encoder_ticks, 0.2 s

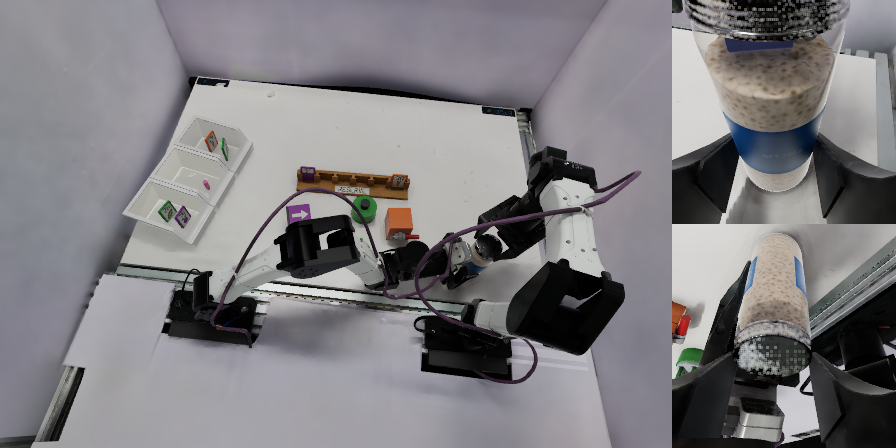R joints -13 74 64 -79 -1 39, 180 -322 154, 1 0 -100, -79 -62 -1, 58. L joints -74 145 82 62 0 1, 179 -315 48, 28 -96 -2, -96 -28 -1, 59. Camera -198 5 891, 47 3 -88, 11 -99 2
1897,2891,2781,1148,2036,2487,58,1206,3700,2985,2756,2045,2063,59

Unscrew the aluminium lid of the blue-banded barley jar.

1942,2925,2811,1142,2044,2160,17,1206,3700,2986,2755,2045,2063,19
